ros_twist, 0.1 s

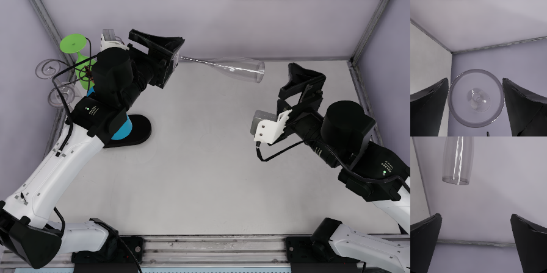R 246 -155 439, 84 53 -11, 18 -7 98, 90. L 359 90 433, 92 -37 -11, -1 -31 95, 69. Camera -184 2 958, 51 2 -86, 0 -100 -3

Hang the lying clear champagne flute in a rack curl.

right_twist: {linear: {x: -0.034, y: -0.071, z: -0.073}, angular: {x: 0.65, y: 0.81, z: -0.45}}
right_gripper: {position: 0.090}
left_twist: {linear: {x: 0.108, y: 0.101, z: -0.015}, angular: {x: 1.38, y: -0.21, z: -0.18}}
left_gripper: {position: 0.058}
